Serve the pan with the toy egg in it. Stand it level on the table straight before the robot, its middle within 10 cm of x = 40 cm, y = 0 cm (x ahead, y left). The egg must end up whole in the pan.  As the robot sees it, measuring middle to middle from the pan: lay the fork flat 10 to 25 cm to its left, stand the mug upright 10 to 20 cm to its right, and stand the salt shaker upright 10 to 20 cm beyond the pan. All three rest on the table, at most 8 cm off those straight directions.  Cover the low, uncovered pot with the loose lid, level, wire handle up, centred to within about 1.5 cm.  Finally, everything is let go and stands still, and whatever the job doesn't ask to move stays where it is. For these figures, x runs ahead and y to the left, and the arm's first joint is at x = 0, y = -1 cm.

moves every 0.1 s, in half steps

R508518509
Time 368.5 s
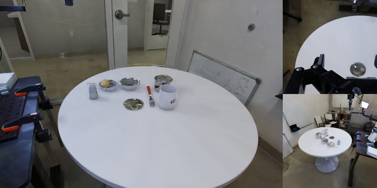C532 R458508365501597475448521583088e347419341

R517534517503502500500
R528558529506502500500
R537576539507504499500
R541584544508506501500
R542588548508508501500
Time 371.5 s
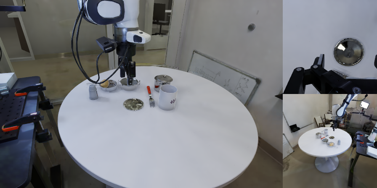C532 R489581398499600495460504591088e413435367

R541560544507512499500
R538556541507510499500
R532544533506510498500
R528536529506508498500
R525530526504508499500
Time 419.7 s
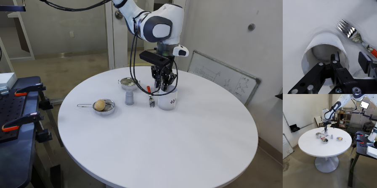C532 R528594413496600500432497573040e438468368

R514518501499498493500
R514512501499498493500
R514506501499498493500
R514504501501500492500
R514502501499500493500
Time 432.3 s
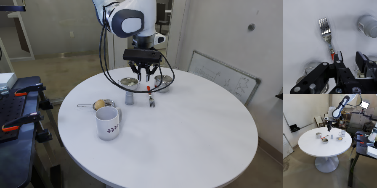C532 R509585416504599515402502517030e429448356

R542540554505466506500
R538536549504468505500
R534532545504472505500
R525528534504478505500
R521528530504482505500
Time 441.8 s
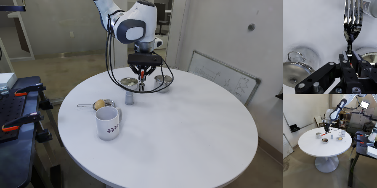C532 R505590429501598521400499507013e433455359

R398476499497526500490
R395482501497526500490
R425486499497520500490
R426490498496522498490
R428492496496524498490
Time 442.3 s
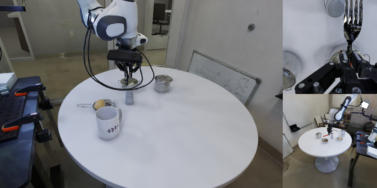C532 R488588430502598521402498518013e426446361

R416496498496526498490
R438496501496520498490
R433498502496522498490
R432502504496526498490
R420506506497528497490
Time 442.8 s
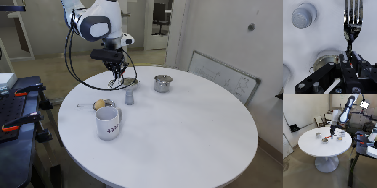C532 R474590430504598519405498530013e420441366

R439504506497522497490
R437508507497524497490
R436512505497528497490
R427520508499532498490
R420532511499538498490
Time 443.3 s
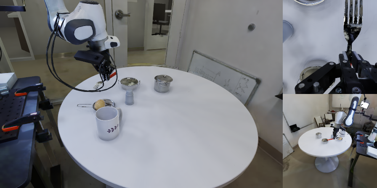C532 R460594431507598518410499544013e414439374

R421540513499542498490
R438536511499538498490
R454546514499538498490
R468552512499536498490
R481556511499534498490
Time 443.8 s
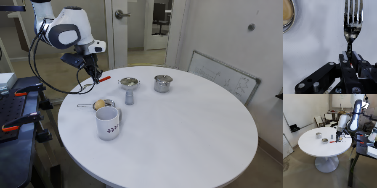C532 R447599431511598515422499563013e408440386

R489558512499528498490
R498554513502524499490
R503550513502520499490
R507544515500518497490
R510536518499514498490
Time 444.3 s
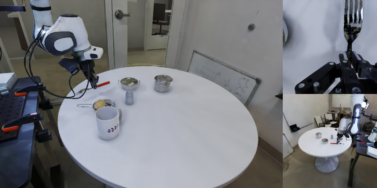C532 R445606430513598513431499572013e408445393

R510534521499508498490
R510534523
R510536521
R511540519
R510536518
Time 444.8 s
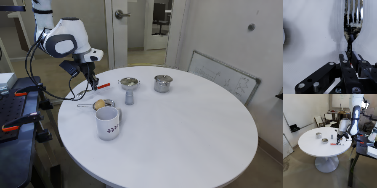C532 R445609430513598513432499573013e409447395

R510530521
R510524521
R510520521
R509518519
R509518519
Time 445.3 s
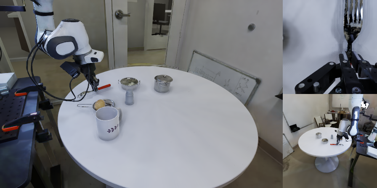C532 R446610431513598513433499574013e410448396

R506518516
R505514512
R502508506
hold
hold
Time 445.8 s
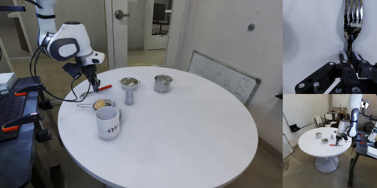C532 R446612433514598513433500575013e410451398

hold
hold
hold
hold
hold
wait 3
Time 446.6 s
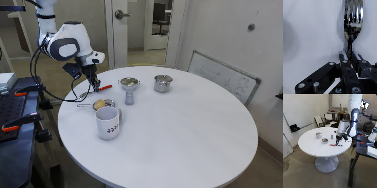C532 R446612433514598513433500574013e410451398

R497498497500502500540
R497496497500502500540
R497496497500500500540
R499496498500500500540
R499480498500500500537
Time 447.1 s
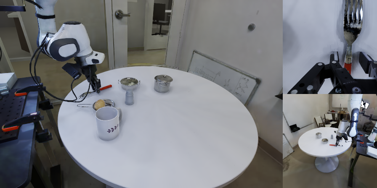C532 R446612433514598513433500575046e409450398

R500464500500500500528
R500428500500500500518
R499398498500500500510
R495370494
R491354492
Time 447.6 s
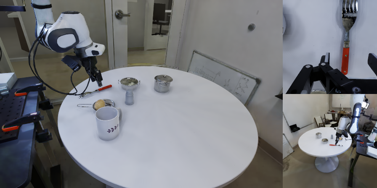C532 R448600434515598514434500575070e404442392

R486352491
R484356490
R482398489
R482438489
R482474489
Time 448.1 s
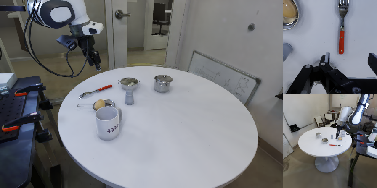C532 R448580433516598514434500575070e392428380

R486494491
R490502495
R496500498
hold
R503496503
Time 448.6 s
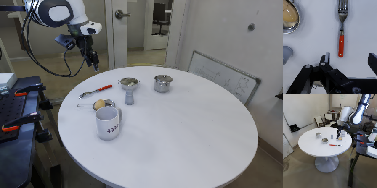C532 R446580432514598513433500575070e391427379

R504496505
R504496505
R504498505
R503498503
hold
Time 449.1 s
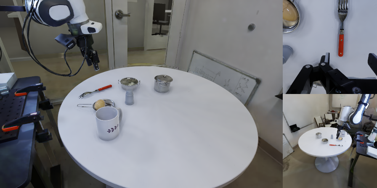C532 R446579432514598513433500575070e391427378

hold
hold
hold
hold
hold
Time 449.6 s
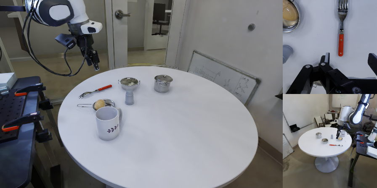C532 R446579433514598513433500575070e391427378

hold
hold
hold
hold
hold
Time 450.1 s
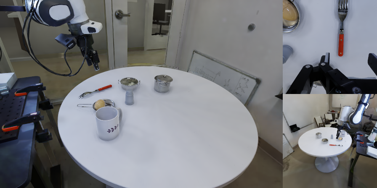C532 R446579433514598513433500575070e391427379

done
